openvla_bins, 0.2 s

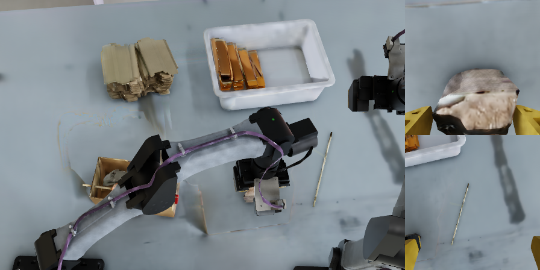R 354 -67 921, 1 6 100, 100 4 -1, 93. L 132 119 1099, -1 53 85, -99 9 -7, 64. Camera 1053, 0 -52 -85

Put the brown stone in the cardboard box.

128 128 128 128 128 128 255 128 128 128 128 128 128 64
